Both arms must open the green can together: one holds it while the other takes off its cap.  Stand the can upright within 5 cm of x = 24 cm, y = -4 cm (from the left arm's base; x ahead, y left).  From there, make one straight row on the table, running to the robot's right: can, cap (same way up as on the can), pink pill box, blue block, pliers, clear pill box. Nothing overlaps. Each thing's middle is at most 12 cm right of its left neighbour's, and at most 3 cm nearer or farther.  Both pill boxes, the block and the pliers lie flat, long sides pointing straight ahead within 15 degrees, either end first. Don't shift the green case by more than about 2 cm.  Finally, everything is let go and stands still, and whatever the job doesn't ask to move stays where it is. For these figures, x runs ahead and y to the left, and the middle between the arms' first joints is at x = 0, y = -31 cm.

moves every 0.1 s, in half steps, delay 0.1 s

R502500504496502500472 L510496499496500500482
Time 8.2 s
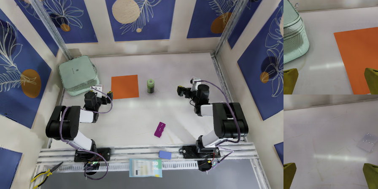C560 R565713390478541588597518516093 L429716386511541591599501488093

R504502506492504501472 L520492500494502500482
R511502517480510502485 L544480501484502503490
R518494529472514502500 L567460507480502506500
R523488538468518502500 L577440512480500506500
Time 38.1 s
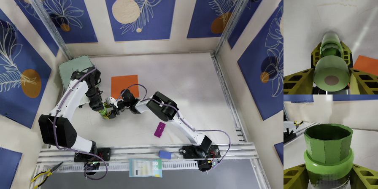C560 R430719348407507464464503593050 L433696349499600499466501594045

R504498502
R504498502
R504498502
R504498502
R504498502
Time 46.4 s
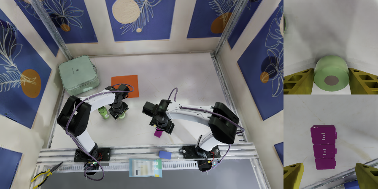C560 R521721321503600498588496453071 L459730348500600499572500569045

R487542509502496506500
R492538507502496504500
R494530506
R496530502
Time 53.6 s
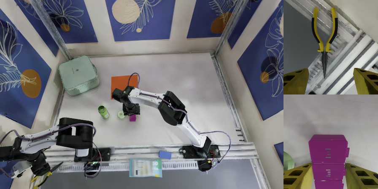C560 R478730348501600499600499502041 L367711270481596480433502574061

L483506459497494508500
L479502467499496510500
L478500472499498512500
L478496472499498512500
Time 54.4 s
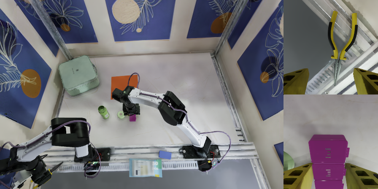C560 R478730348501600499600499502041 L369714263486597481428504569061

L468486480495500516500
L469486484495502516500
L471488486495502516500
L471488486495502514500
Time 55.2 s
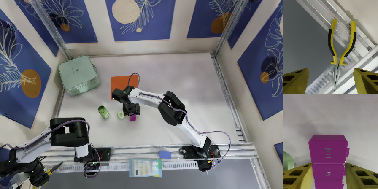C560 R478730348501600499600499502041 L366713261481596479428501569061

L494494496
L498496500
hold
hold
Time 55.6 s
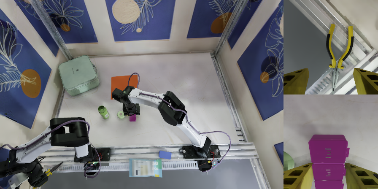C560 R478730348501600499600499502041 L365712261480596479428500569061

hold
hold
hold
hold
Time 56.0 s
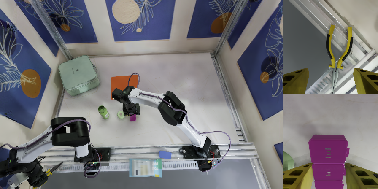C560 R478730348501600499600499502041 L364712261479595478428500569061

L504502502
L504502502
L504502500
L504502500
L504502500
L502502502
L502502502
L504502500
R500500500500500500520 L504502500
R500500500500500500520 L504502500
R500500500502500500518
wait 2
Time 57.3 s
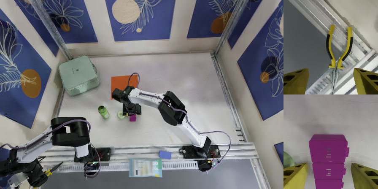C560 R478730348501600499600499502059 L365712261479595478428500569061

hold
R500482500 L502514506498506500500
R500464500 L501524512496510504500
R506446494500496502506 L499536516492514507500
R509426489500492502506 L487538517489520513500
R518426473502482504500 L477536512487520517500
R527432462502474504500 L473536508485518517500
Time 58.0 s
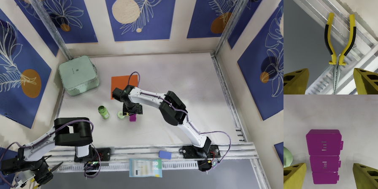C560 R480725347502600498600498505064 L368719265478595479432501574061

R540452441502464502500 L472540500487514517500
R547472426500456500500 L472544496489512515500
R546486422500450500500 L471534492491508513500
R537486429502448506500 L471522492493506511500
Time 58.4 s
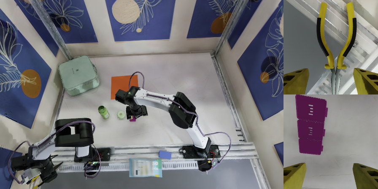C560 R489719336505600497597496523064 L368726266473594477436500576061

R531482433503448510500 L473516492495506508500
R529480436505448512500 L480518496494504506500
R529482436505448512500 L486516497496504504500
R531484433503448510500 L488514497
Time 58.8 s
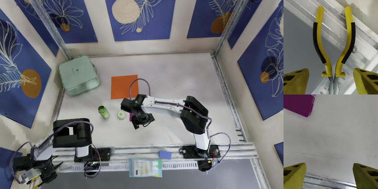C560 R498717324505600498588497547064 L366728265471593476436499577061

R531486433503448508500 L488508497
R533488433503448508500 L490508497
R535488433503448508500 L492510499
R537488433503448508500 L492510499
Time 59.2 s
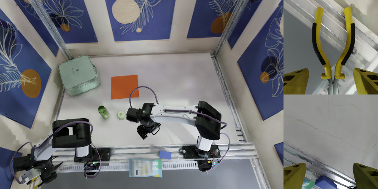C560 R506715313504600498573498568064 L365728265470592476436499577061

R535488433503448508500 L494508498
R537488431500450506500 L494504498
R539490431500450506500 L496500500
R543490431500450504500
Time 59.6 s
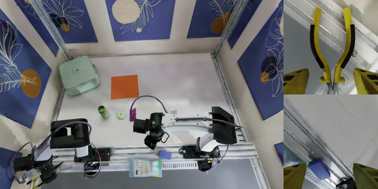C560 R513713301502600499553499585064 L364729265469592475437499578061

R531494454500466502500
R529494458500468500500
R531496460500472498500
R537496455500470498500
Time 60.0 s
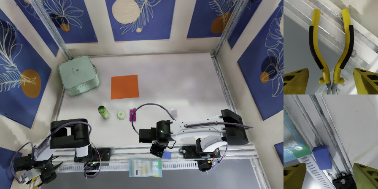C560 R517712293500600500537500593064 L364729265469592475437500578061

R530496468500478498500
R526496476500484498500
R524498478502486496500
R524498474502484496500
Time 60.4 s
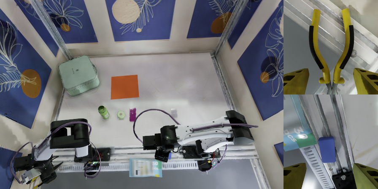C560 R521711288499600500526500596064 L364729265469592475437500578061

R522498478502486496500
R521498484500488496500
R521500486500490496500
R521500486502490498500
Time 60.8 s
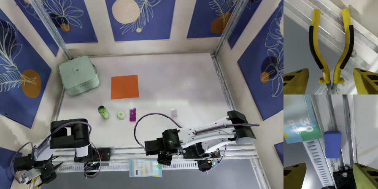C560 R523711285500600500520500598064 L364729265469592475437500578061

R521500484502488498500
R515498489500492498500
R512498495
R508500499
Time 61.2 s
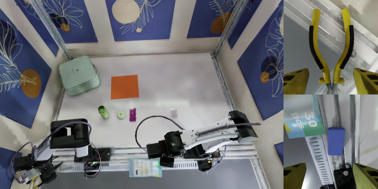C560 R524711283499600500516500599064 L364729265469592475437500578061

R508500497
R508500497
R508500497
R508500497
R506500500
R504500500
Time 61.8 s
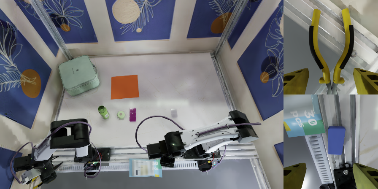C560 R525711283500600500516500599064 L364729265469592475437500578061

hold
hold
hold
L502500500500500498460
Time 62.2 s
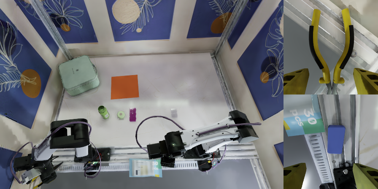C560 R525711283501600500515500599064 L364729265469592475437500578061

L500500500500500500460
L500500500500500500460
L500500500500500500466
L500500500500500500466
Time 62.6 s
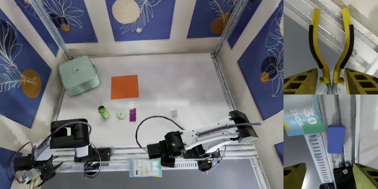C560 R525711283501600500515500599064 L364729265469592475437500578036

L500500500500500500466
R496516506500502500500 L500474504
R495534512500504500500 L503450508500504500490
R491550517500506500500 L505438534500510502490
R477558518500508504500 L500430554498518506490
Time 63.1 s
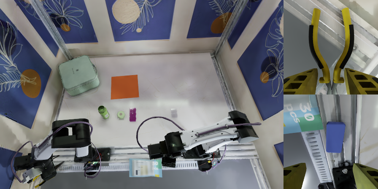C560 R527714284504600500515499599064 L366728266472593476438501579036

R469560514501508508500 L499436570499522508490
R469562508501506508500 L506444574498520506490
R468560506501504510500 L508450574500518506490
R468546506499504510500 L506450574500516506490
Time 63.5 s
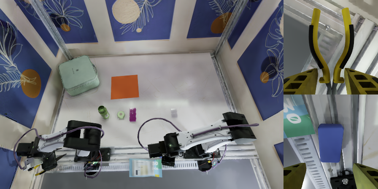C560 R528722285505600500517499598064 L369722279469593481452501588036

R468534506499504510500 L503448572501516508490
R468524504501504510500 L502446574501514510490
R474518502501502508500 L504446574501514510490
R478514502500502506500 L504446574501514510490
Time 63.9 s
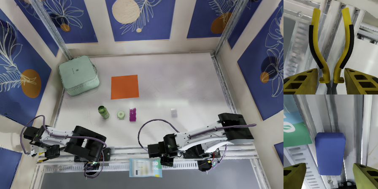C560 R527727286503600500518500598064 L372717294467594487469502595036

R482512503 L504446574501512512490
R482512503 L510448573503512512490
R484510503 L516450573503512510490
R484510503 L519454571503512508490
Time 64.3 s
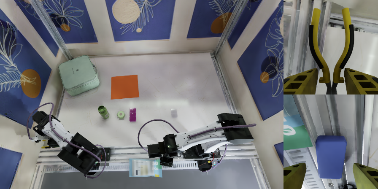C560 R526728286502600500518500598064 L375713306464593492482501598035

R486508503 L525454568500512506490
R486508503 L531456566500514506490
R488508503 L533456566500514506490
R490504505 L537456561502514506490
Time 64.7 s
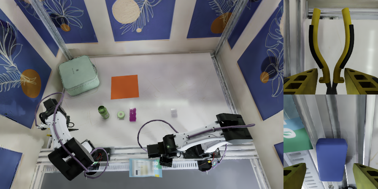C560 R525728286502600500518500598064 L383708320462593498498501600035

R494502504 L539456561502512506490
R498500504 L541456561502512506490
L545456559502514506490
L546456557502514506490
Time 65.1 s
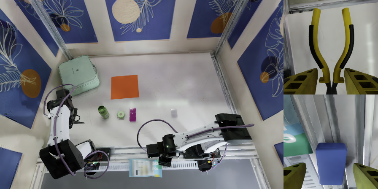C560 R524729286501600500519500598064 L392704331463593504512501599035

L548456554502514506490
L550458554502516506490
L552462554500516506490
L554464554500516506490
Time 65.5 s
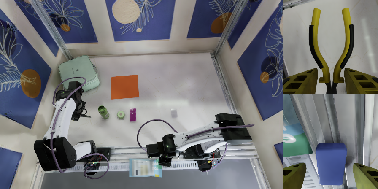C560 R524729286501600500519500598064 L403700340464593510526500597035

L558470552502516506490
L560476550502518506490
L562480545502518506490
L564480545502520506490
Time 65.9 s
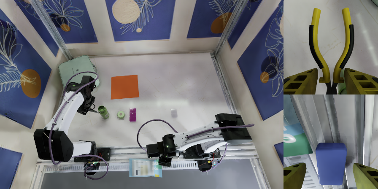C560 R524729286501600500519500598064 L413698347465593514538501592035

L568480545504520506490
L568482545504520506490
L570484545504520504490
L570488545504520504490
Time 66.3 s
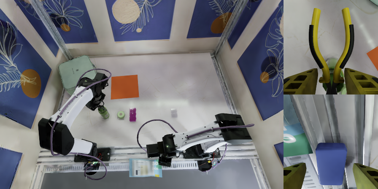C560 R524729286501600500519500598064 L428698354467593519553501585035

L572488545504520504490
L575496542506522504490
L577502538506522504490
L579506536508522501490
